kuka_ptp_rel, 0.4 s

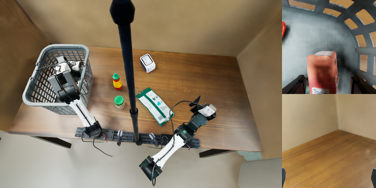R joints -44 2 1 0 -13 11, 201 -395 194, 85 -52 -3, -52 -83 -18, 102. L joints 34 114 82 -44 24 17, 389 428 68, 42 -23 -88, 16 -93 32, 47. Camera -194 -28 988, 47 3 -88, 9 -100 2

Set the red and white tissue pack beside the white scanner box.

L: PTP_REL {A1 -0.20, A2 -0.20, A3 -0.14, A4 0.21, A5 -0.49, A6 -0.48}
L: GRIP(48.0)
